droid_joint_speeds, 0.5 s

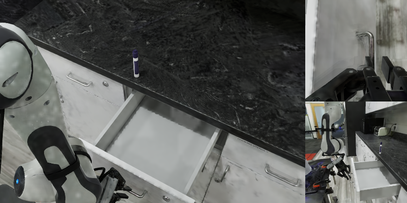R joints 28 32 -15 -153 -130 142 64, 359 -38 -122, 48 -46 -74, -83 1 -55, 20. Camera 96 -271 814, 52 28 -81, 47 -88 0

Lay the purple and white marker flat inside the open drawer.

[0.32, -0.86, 0.05, -0.33, 1.03, -0.30, -1.33, 0.77]
